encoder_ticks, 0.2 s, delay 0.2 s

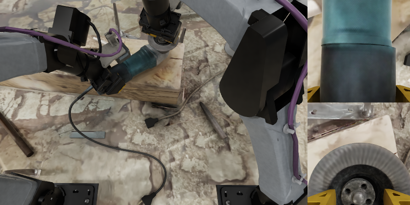R joints 34 136 133 -77 16 58, 435 -17 242, 30 -13 -95, -42 -91 0, 38. L joints -13 94 54 -26 19 35, 334 129 180, 30 -40 -87, -79 -61 1, 61. Camera 42 0 638, 41 2 -91, 1 -100 -2
2439,3594,3556,1174,2232,2705,38,1898,3116,2659,1750,2261,2447,61

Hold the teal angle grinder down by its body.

2439,3594,3552,1181,2232,2702,0,1898,3116,2659,1749,2261,2448,19
